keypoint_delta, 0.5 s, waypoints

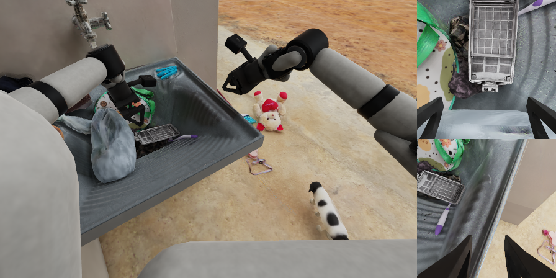R 58 337 549, -60 65 47, 62 0 79, 33. L -249 434 526, 12 99 10, 61 0 -80, 86. Base. Camera 420, -1 72 69, 100 1 0

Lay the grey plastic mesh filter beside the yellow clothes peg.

R500500500498500497503500504 L519554515477498464474507473 B500500500
